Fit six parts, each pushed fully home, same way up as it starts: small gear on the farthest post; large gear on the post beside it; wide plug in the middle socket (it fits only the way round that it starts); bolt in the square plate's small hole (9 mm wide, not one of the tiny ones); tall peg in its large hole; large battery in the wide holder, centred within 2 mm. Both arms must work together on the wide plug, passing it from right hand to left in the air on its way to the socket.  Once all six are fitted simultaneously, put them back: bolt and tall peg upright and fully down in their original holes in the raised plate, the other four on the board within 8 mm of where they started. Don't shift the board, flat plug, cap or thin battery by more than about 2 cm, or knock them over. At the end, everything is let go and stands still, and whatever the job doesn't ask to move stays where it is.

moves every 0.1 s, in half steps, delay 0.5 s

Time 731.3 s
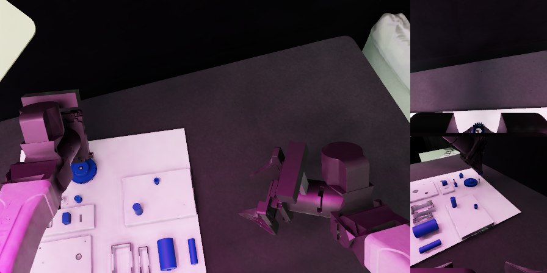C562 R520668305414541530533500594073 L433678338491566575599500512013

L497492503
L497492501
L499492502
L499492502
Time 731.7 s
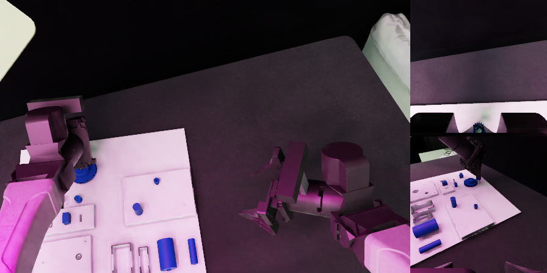C562 R520668305414541530533500594073 L433684336491570571599500512013

L499494502
L501492503
L499494502
L501494503
L501494503
L500494500
L500496500
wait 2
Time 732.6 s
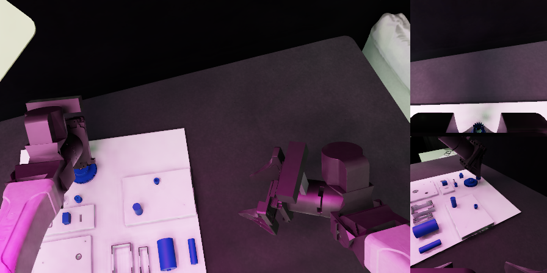C562 R520668305414541530533500594073 L433683336490569571599500513013

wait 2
L500500500
L500504500
L500508500497500501490
L500510500
L501516498
L501520498
L500524500496500501490
L500530500494500500490
L501534498492500499490
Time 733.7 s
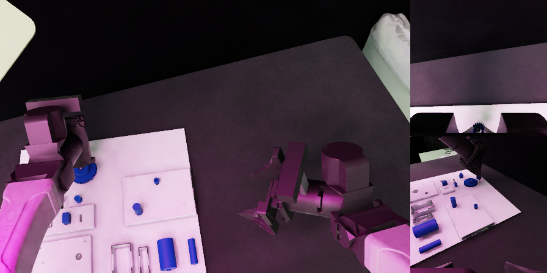C562 R520668305414541530533500594073 L433683337490569572599501513013

L502540501492500499490
L502546501492500499490
L502550501490500499490
L502548501490500499490
L501544503492500499490
L501536503494500500490
L501532503494500500490
L501534503494500500490
L501534503494500500490
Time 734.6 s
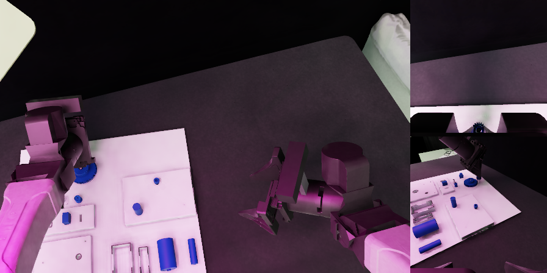C562 R520668305414541530533500594073 L433684337490569572599501513013

L502530501494500500490
L502518501
L502504501
L503504499
